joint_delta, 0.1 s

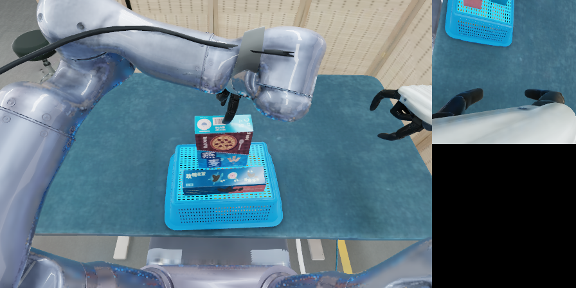R joints -27 -62 82 -116 42 -10 -136, 366 -357 290, 23 46 -86, 94 12 32, 58, tips -6 90 125, -17 137 142, -21 81 86, -34 82 69, -52 82 66. L joints -117 -82 -51 -84 118 -106 -89, 376 -5 298, -15 6 -99, 99 9 -14, 61, tips -6 86 128, 8 136 145, 16 75 90, 28 82 72, 46 81 66. Camera -4 -2 704, 58 2 -82, 4 -100 0

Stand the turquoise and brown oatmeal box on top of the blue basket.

R500500500500500500500508t500500500i500500500 L495507495508495497510507t500501499
